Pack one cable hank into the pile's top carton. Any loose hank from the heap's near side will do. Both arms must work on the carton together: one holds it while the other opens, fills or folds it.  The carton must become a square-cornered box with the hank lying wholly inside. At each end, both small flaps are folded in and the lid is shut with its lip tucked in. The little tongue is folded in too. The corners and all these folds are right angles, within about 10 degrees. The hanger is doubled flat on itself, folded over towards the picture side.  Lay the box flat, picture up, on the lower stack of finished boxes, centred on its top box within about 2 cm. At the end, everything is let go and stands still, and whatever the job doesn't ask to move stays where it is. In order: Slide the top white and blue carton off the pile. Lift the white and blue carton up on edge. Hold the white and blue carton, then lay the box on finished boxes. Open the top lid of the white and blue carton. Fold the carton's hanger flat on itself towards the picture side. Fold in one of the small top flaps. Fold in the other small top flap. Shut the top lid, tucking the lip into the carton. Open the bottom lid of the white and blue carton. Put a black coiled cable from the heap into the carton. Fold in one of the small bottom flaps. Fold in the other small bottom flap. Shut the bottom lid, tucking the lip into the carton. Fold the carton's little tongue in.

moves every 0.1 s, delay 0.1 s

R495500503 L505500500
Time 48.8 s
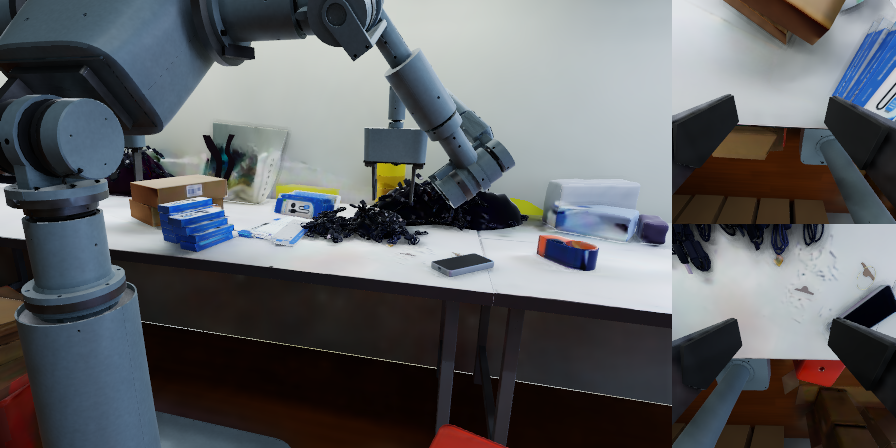C515 R533554511500600502597501475088e571522447 L331549564498600502597503475087e265514529

R491499506 L512501497
R489500508 L515501497
R490500508 L515501497499502500500
R490499508 L514501497
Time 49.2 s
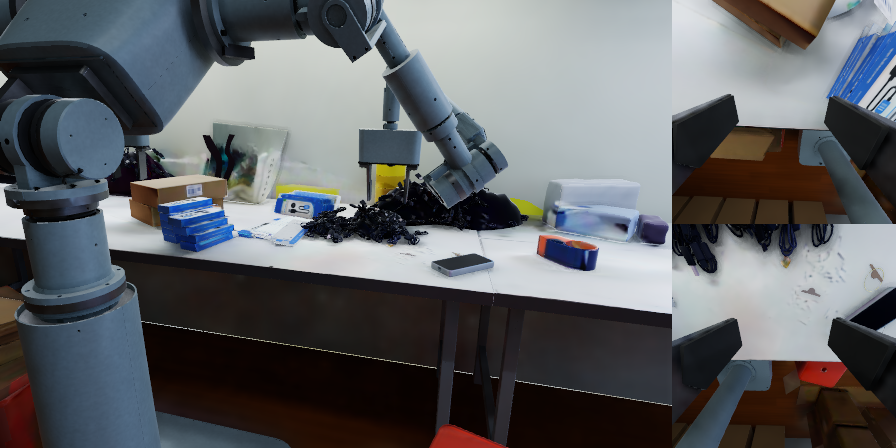C515 R529555514499600502597501475088e569523451 L335548565498600502597502475087e268515531

R489499508 L515501497
R489499508 L514501497
R492499506e499496508 L511502497e512508501
R493499506e500495508 L511502497499502499500e512508501
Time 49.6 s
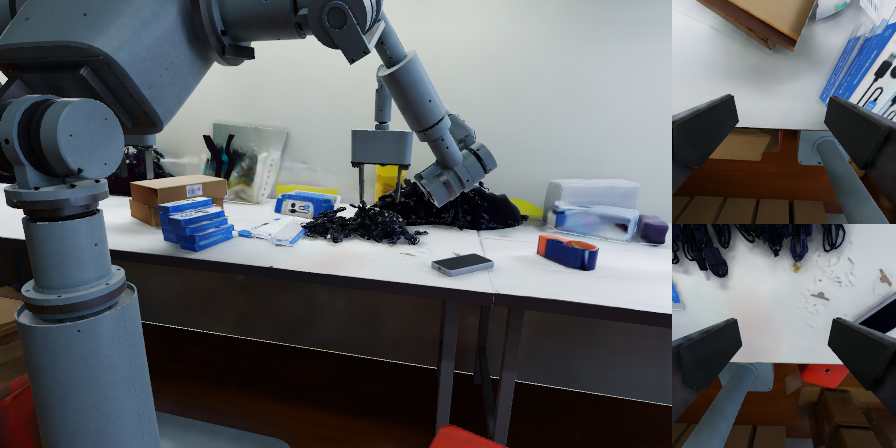C515 R524556517499600502597501475088e566523455 L340548564498600502597503474087e273516534

R492499507 L514502496
R491499508 L514501496
R489499508 L514501496
R489500507 L514501497
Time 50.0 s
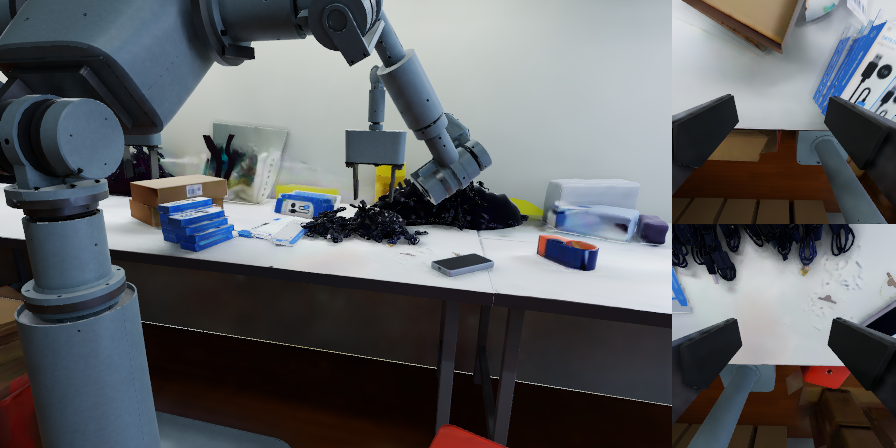C515 R520556521500600502597501475088e564523460 L345548564499600502596502473087e278517536

R489500508 L515501497499502500500
R490499508 L514501497
R493498506 L510501497
R493499506 L510501497e513506501
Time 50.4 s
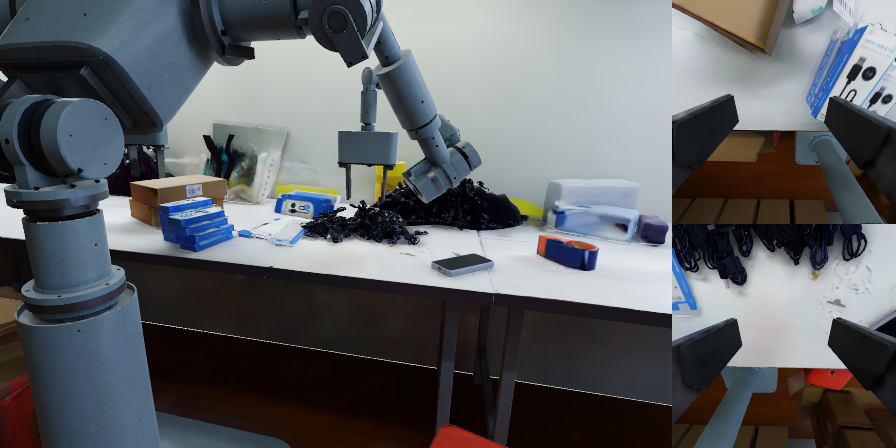C515 R516557523500600502597501475088e561523464 L350547564499600502596502472087e283518538

R491500507 L513501497e515507502
R489499508e496496510 L516502496499502499500
R489499508e496495511 L515502496
R490499507 L513501496
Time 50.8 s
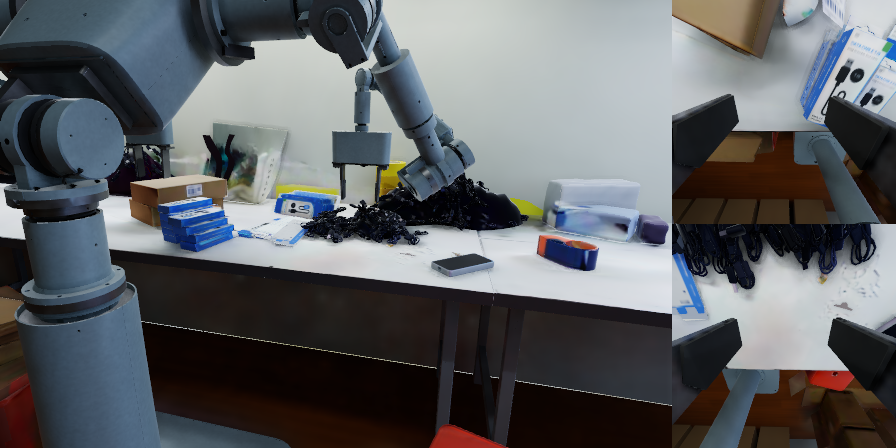C515 R512557527500600502597501475088e558523467 L354547563499600501596501471087e287519539

R490499508 L514501497
R489500508 L515501497
R493499505 L510501497
R493499505 L510501497499502500500
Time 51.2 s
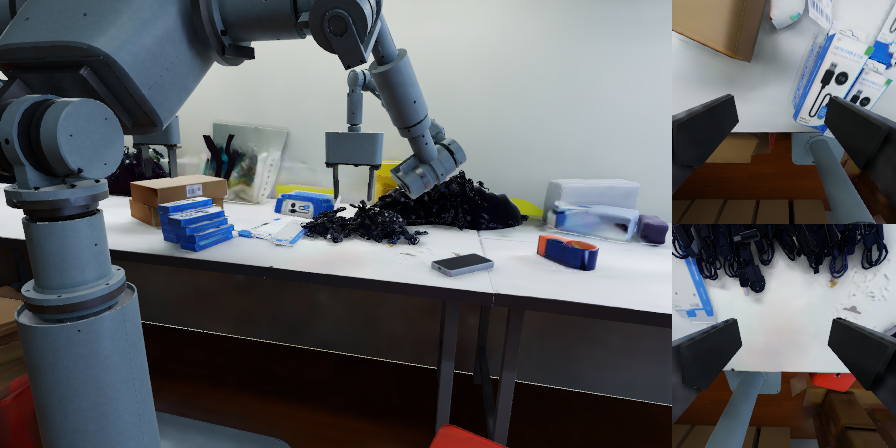C515 R507558530500600502597501475088e555522471 L360547563499600501596501471087e292519541

R491500508 L513501496
R489500509 L514501496
R489500508 L514501497e516505501
R489500508 L514501497499502500500e517505501
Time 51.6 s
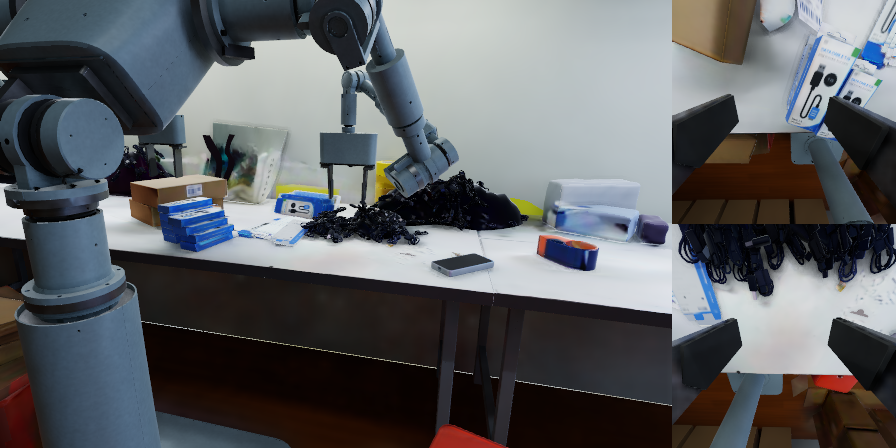C515 R503558533500600502597501475088e552522475 L364547563499600501595501469087e296519542

R490500507 L515501496
R490500508 L515501496
R493500506 L510501496
R493500505 L510501497
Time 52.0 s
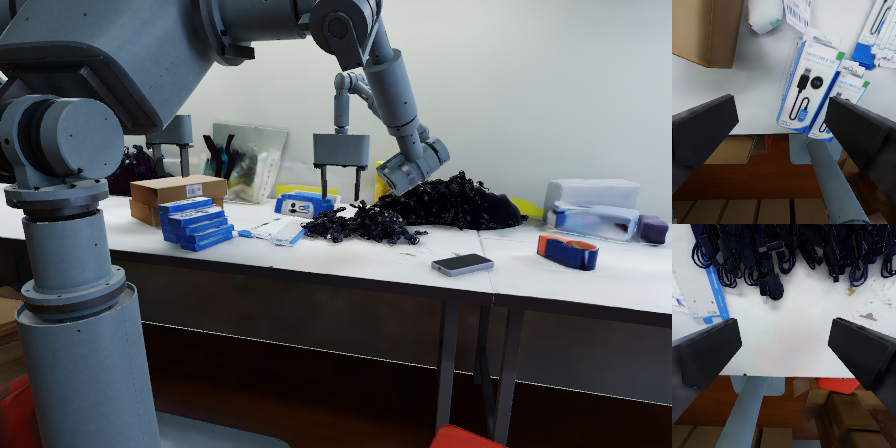C515 R499559536500600502597501475088e548522478 L369546563499600501595501468087e302519543

R491501507 L513501497
R490501508500499500500 L514501496499502500500
R489501508 L514501496
R490501508 L515501497
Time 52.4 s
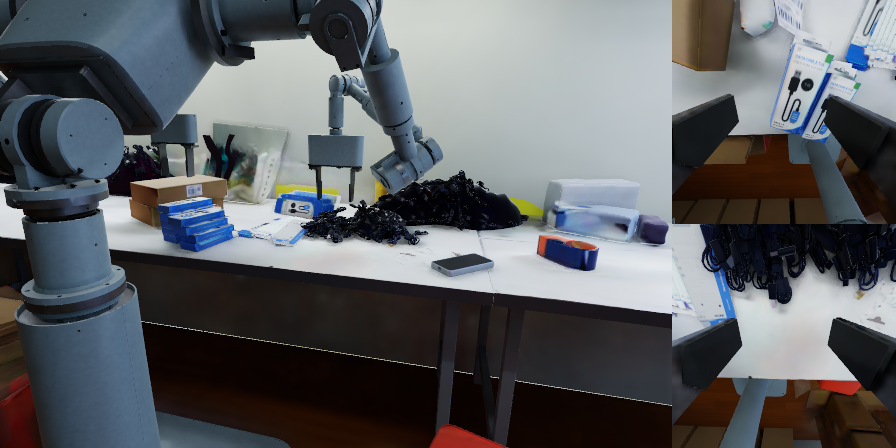C515 R495560539500600502597501475088e545522481 L373546562499600501595501467087e306519544

R490501507e496494509 L514501497
R489501508e496493509 L514501496499502500500
R494499505 L510501496
R494500505 L510501497
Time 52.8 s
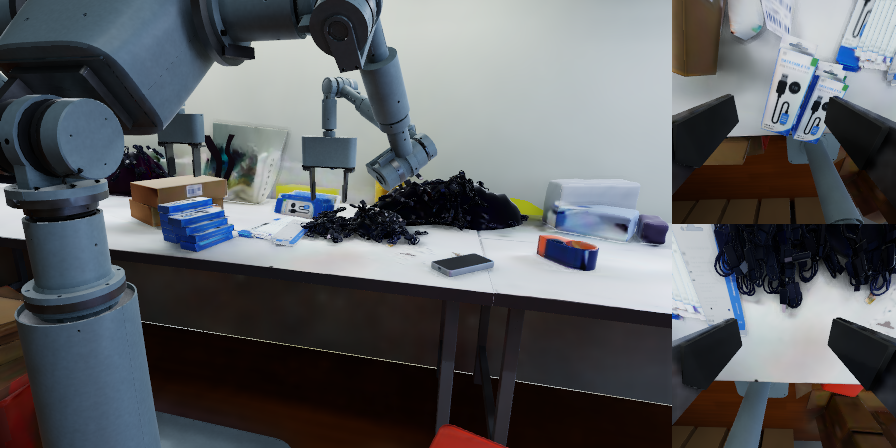C515 R490561543499600502597501476088e542520484 L379546562499600500594501466087e311518545

R492502507500499500500 L512501497
R489502508 L514501496
R490502508 L514501496500501499500
R490502507 L514501496
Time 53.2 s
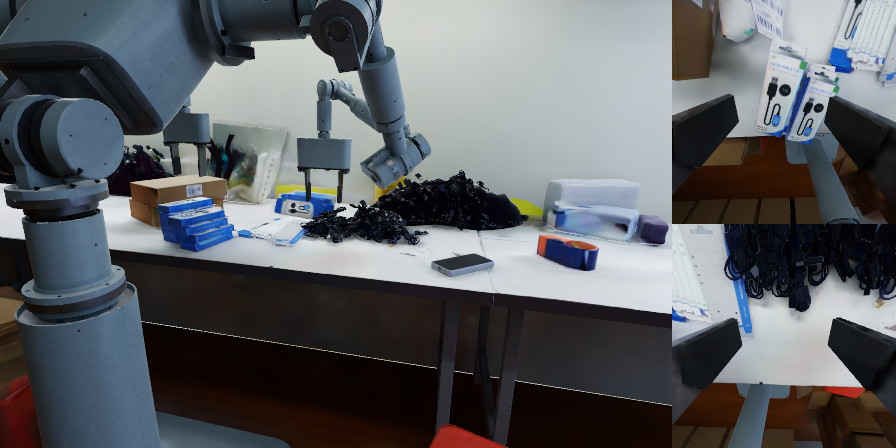C515 R486563546500600501597501476088e539520487 L384545562500600501594500466087e315517546

R490502507500499500500e495492509 L514501496499502500500
R489502508e496491510 L515501496
R495500505 L510501497
R494500505 L504501497
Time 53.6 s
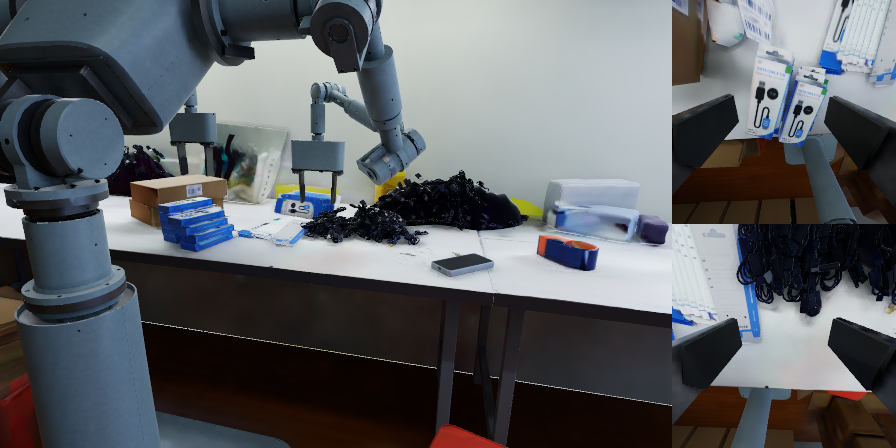C515 R482564549499600502597501477088e537518489 L388545562500600500593500464087e318517546

R492502507499499499500 L501502497
R490503508 L501502496
R489502508 L502502496
R490502507 L502502497
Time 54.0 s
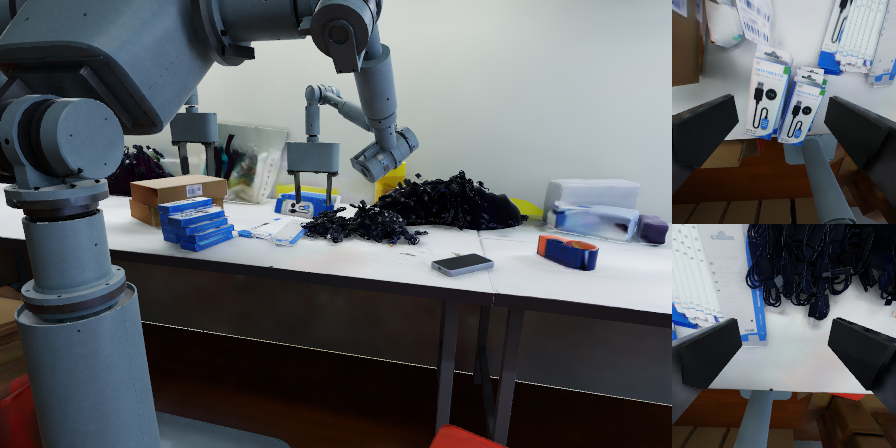C515 R478566552500600501597500478088e533517492 L389545562500600500593500464087e319517546

R490502508500499500500e496492507 L501501498
R490503508e497491508
R494501505
R493501505
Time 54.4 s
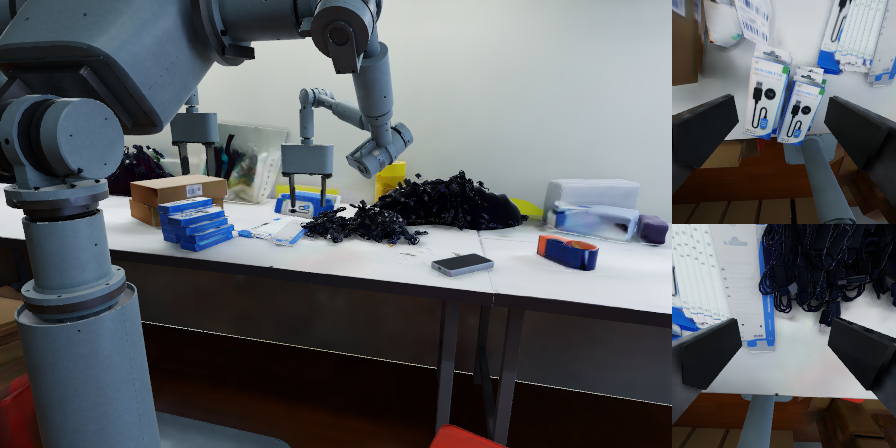C515 R474568555500600501598500479088e530514495 L389545561500600500593500464087e319517546

R491502507500499500500
R490502507
R490502508
R489502508
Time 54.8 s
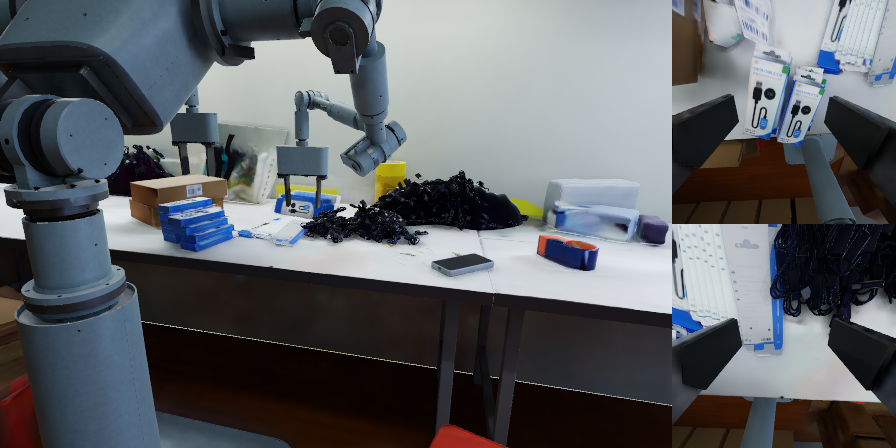C515 R469570558500600501598500479088e526513497 L389545561500600500593500464087e319517546

R490502507500499500500
R490502507
R493501505
R494501504e497493505
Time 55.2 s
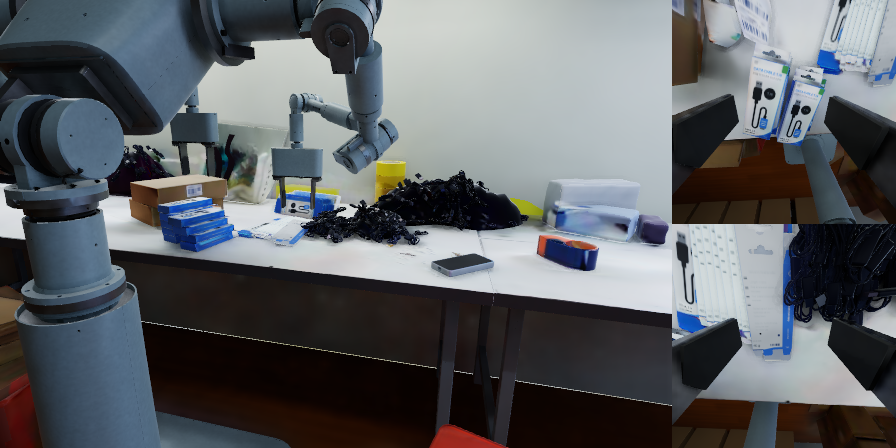C515 R465571561500600500598500480088e522512499 L389545561500600500593500464087e319517546

R494501505500499500500e496492506
R495501505
R494501505
R494500504
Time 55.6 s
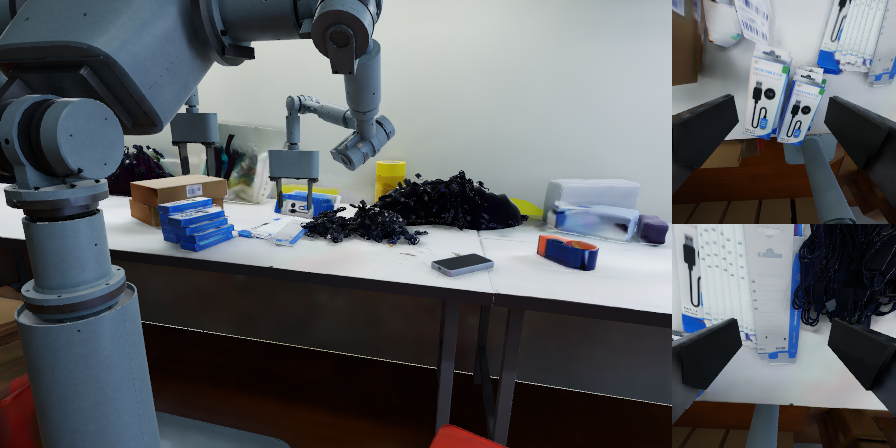C515 R462573563500600500598500481088e520510501 L389545561500600500593500464087e319517546

R496499503
R496500503499499500500
R496500503
R496499503
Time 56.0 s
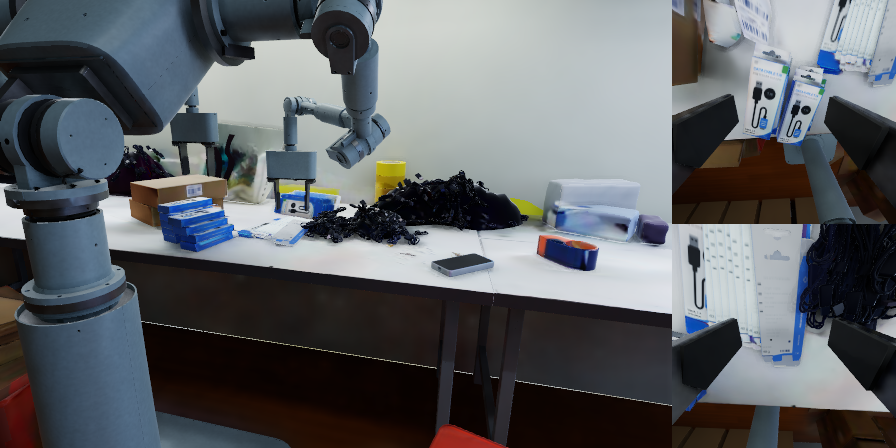C515 R460574564500600500598500481088e518510502 L389545561500600500593500464087e319517546

R497499503
R498499502
R498499502
R498499502
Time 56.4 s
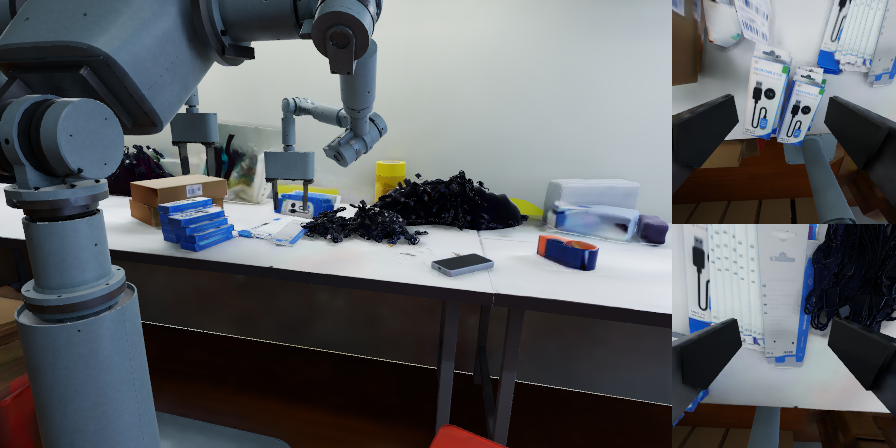C515 R459574565500600500598500481088e516509502 L389545561500600500593500464087e319517546

R498499502
R499499502e502495503
R499499501e502495503
R499499501
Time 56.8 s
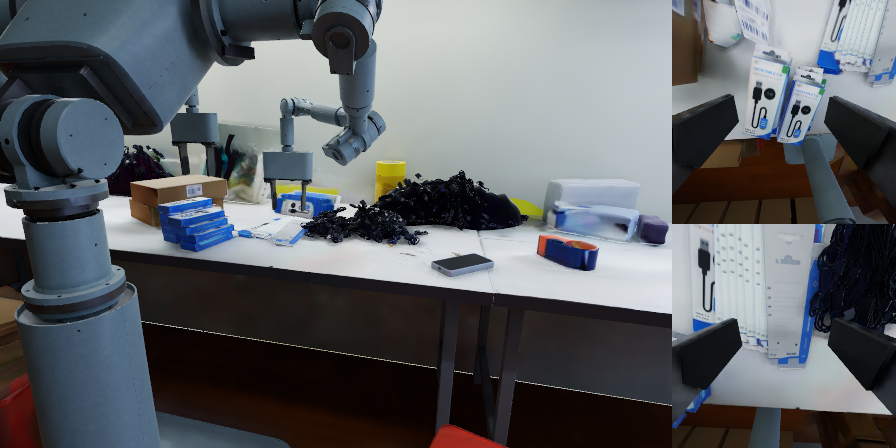C515 R458574566500600500598500482088e515508503 L389545561500600500593500464087e319517546

R499499501
R499499502
R499499502
R499499501
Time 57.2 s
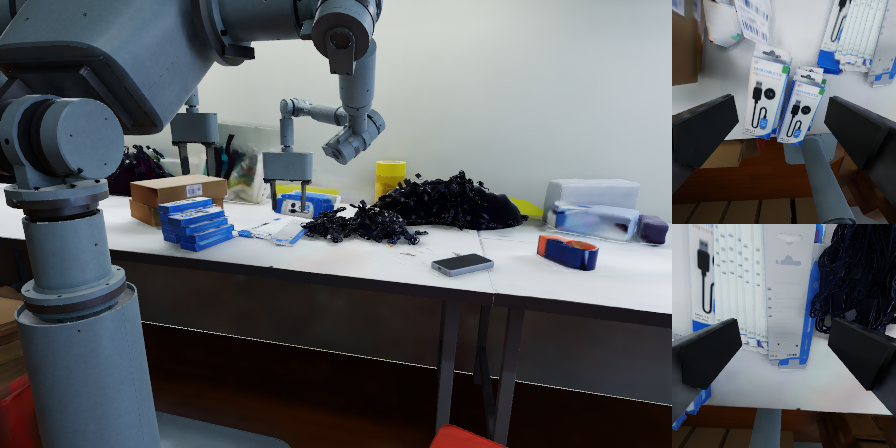C515 R458575567500600500598500481088e515507503 L389545561500600500593500464087e319517546

R499499501
R499499501
R499498501
R499498501
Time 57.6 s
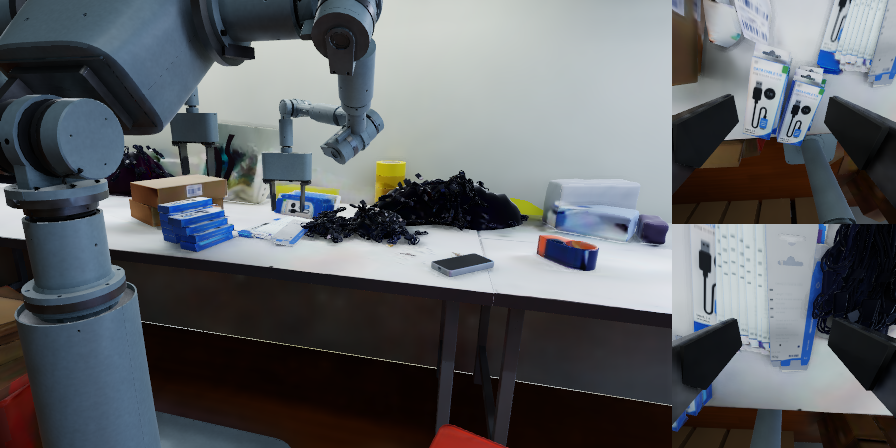C515 R457575567500600500598500481088e514507504 L389545561500600500593500464087e319517546

R500498501
hold
hold
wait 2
R502503497501500501486
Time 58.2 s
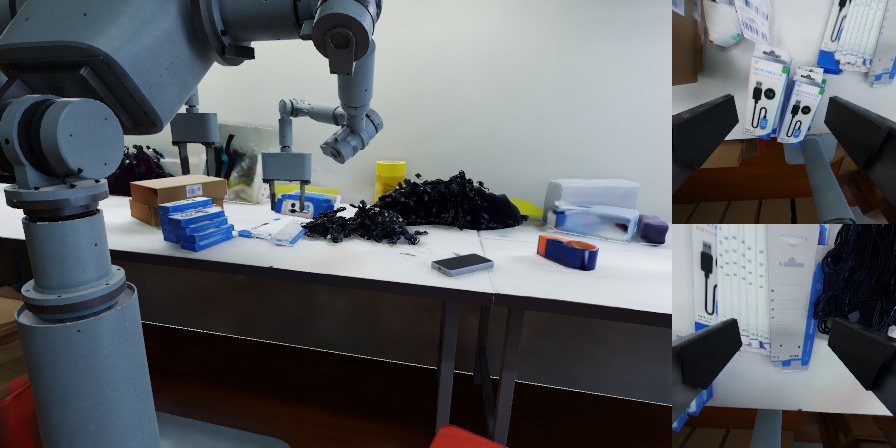C515 R457575567500600500598500481088e514507504 L389545561500600500593500464087e319517546

R504507494501500502486
R505509493501501503495
R505508494501501503500
R505507494
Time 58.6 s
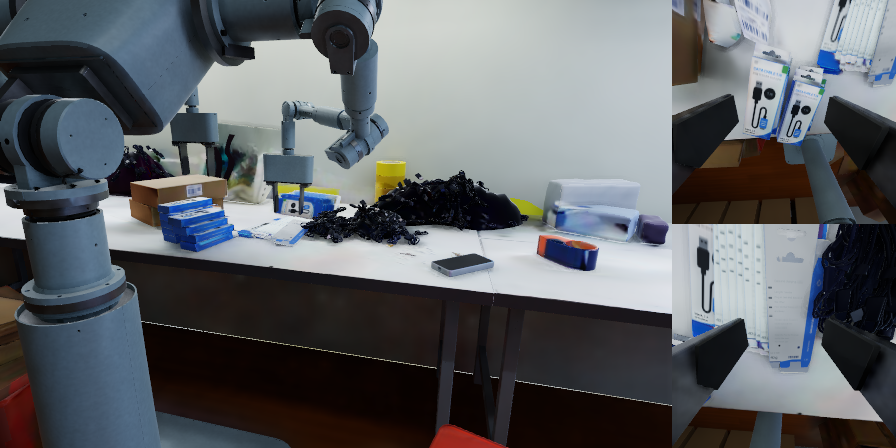C515 R458577566497600502598503481075e517510501 L389545561500600500593500464087e319517546

R505506495500501501500
R503505496500501502500
R503505496500501502485
R503504496501501501485
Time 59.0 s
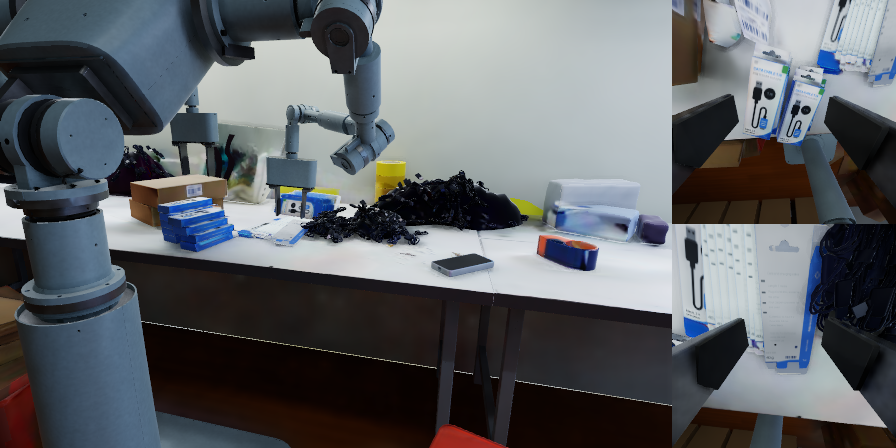C515 R459579564495600502598506481069e521513499 L389545561500600500593500464087e319517546

R503504496501501501495
R502504497
R503504497
R502503497500501501500
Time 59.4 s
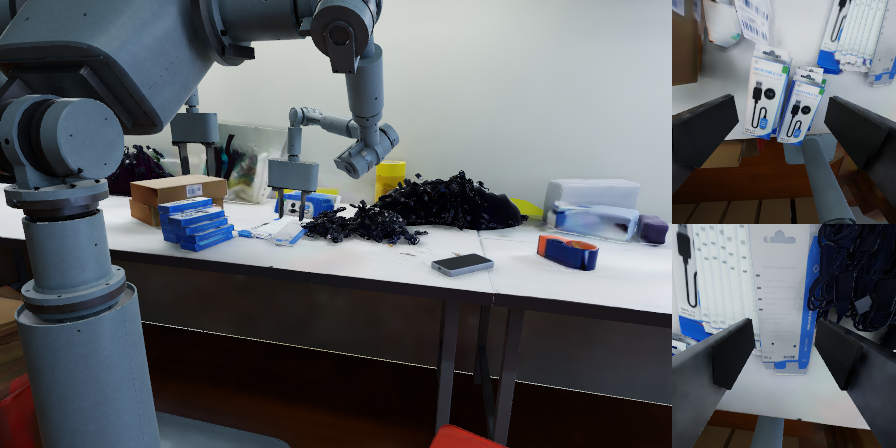C515 R460581562493600503598507480060e523515497 L389545561500600500593500464087e319517546

R502503498
R502503498
R501502498500500501500
R501502498
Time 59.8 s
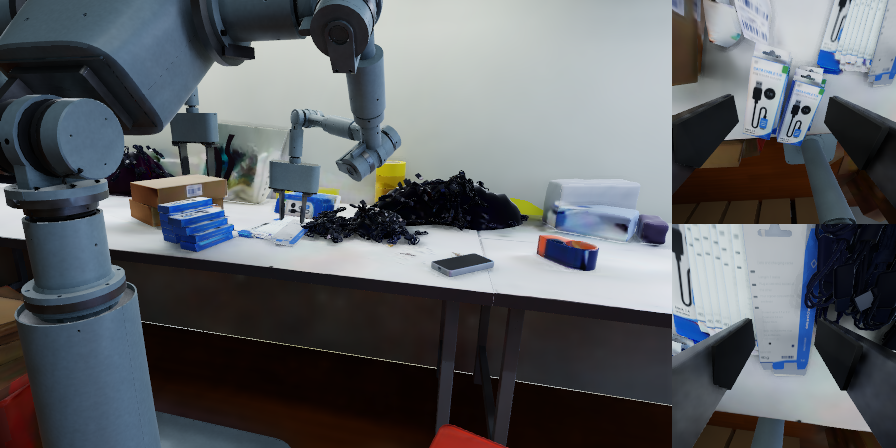C515 R461582561492600504597508479060e524517495 L389545561500600500593500464087e319517546

R502502499500501501500
R501502499
R502502498
R502501498
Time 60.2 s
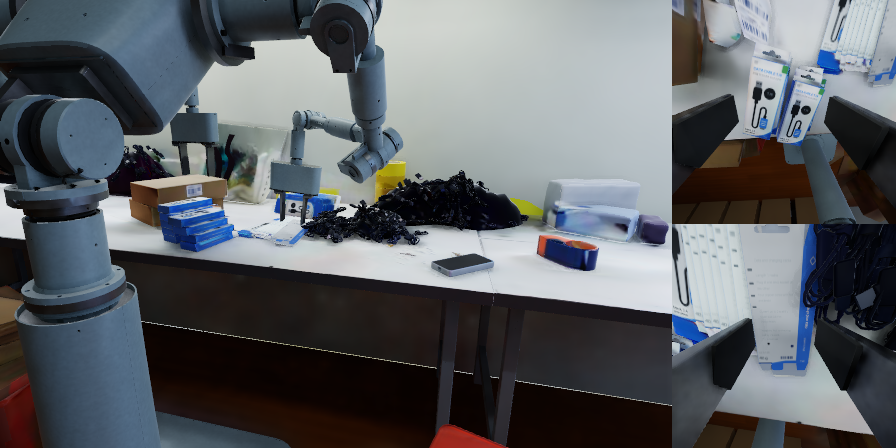C515 R461583561491600504597509478060e525518494 L389545561500600500593500464087e319517546

R501501499501500501500
R501502499
R502502498
R501501499
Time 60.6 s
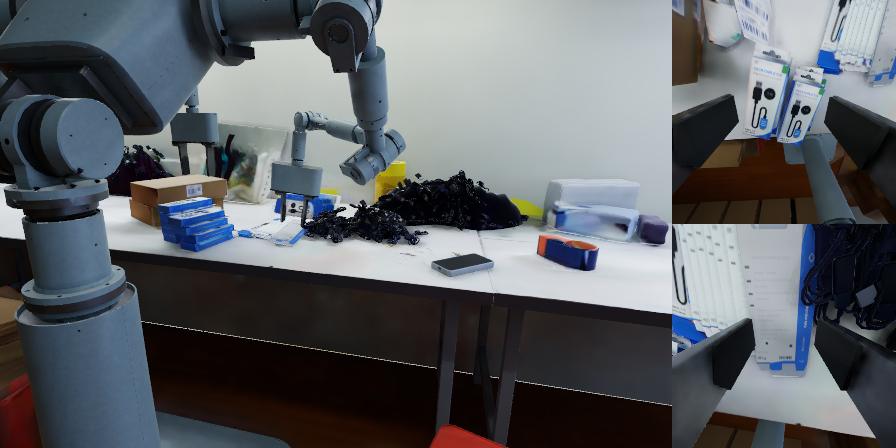C515 R462584560490599505597511479060e526519493 L389545561500600500593500464087e319517546

R501502499500501501500
R501502498
R501501499
hold
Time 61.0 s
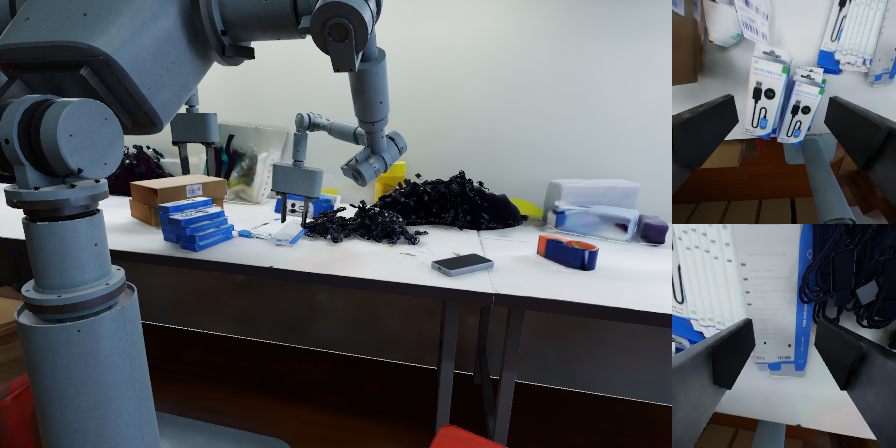C515 R462584560489599505597511478060e527519492 L389545561500600500593500464087e319517546

hold
hold
R503503499500500500480
R505506499500500500480
R505507499500500500473
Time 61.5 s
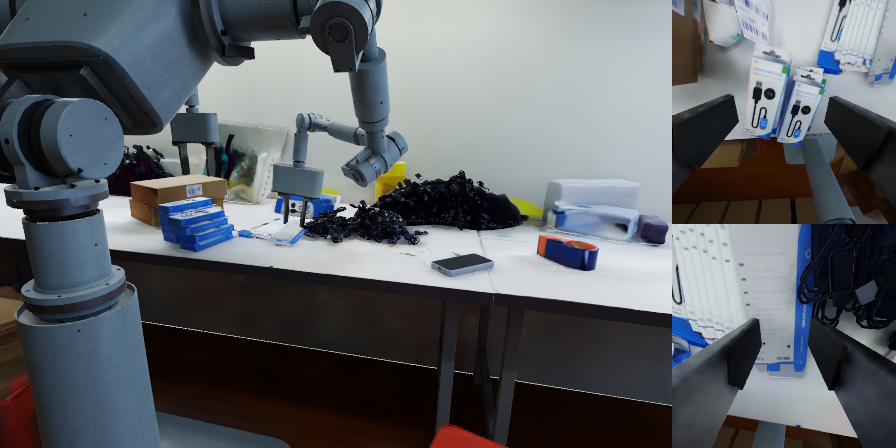C515 R463585559489599505597511478042e528520492 L389545561500600500593500464087e319517546

R505507499500500500478
R504510499500501500482
R503512499500501500487
R502513499500500500487
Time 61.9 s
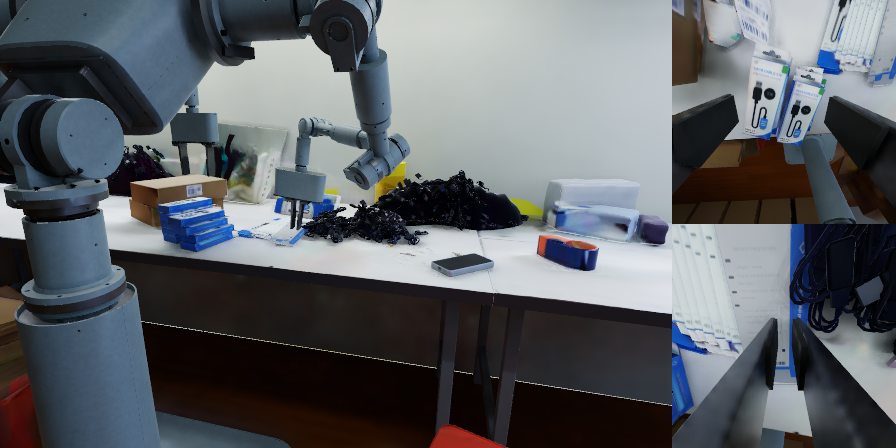C515 R464589559489599505597512477009e528521490 L389545561500600500593500464087e319517546

R501513500500500500490
R500510500
R500507499
R499504494
